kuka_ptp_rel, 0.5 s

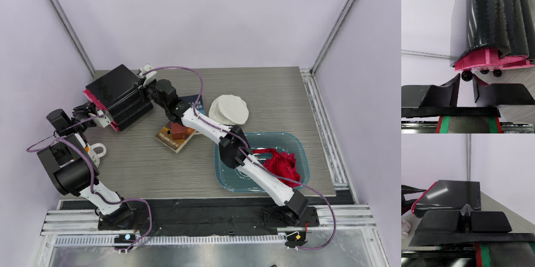R joints 50 164 155 12 0 0, 499 283 201, 64 76 6, 77 -64 -1, 0. L joints 35 95 46 26 50 85, 423 469 156, 92 -29 -25, -34 -31 -89, 30. Camera -182 17 951, 51 0 -86, -1 -100 -1

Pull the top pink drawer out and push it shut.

R: PTP_REL {A1 -0.03, A2 0.23, A3 0.52, A4 -0.34, A5 -0.03, A6 -0.03}
L: PTP_REL {A1 -0.72, A2 0.57, A3 0.39, A4 0.03, A5 -0.44, A6 -0.52}
L: GRIP(55.9)
